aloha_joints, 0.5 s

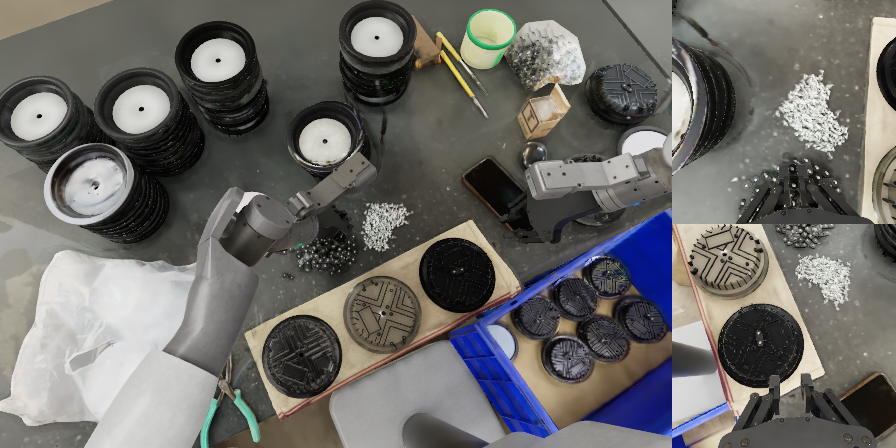R joints 128 79 -125 -119 58 39 51, 354 -174 141, 17 57 -80, 96 -27 1, 20. L joints -102 39 108 -86 -70 37 -38, 495 47 77, 14 -56 -82, -97 -26 0, 8. Camera 267 159 790, 30 -12 -95, -41 -91 -1
[-1.775, 0.678, 1.889, -1.507, -1.222, 0.648, -0.661, 0.11, 2.240, 1.375, -2.176, -2.073, 1.017, 0.689, 0.882, 0.27]

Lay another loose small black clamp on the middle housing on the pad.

[-1.800, 0.811, 1.939, -1.827, -0.883, 0.330, -1.017, 0.00, 2.240, 1.375, -2.176, -2.073, 1.017, 0.689, 0.882, 0.28]
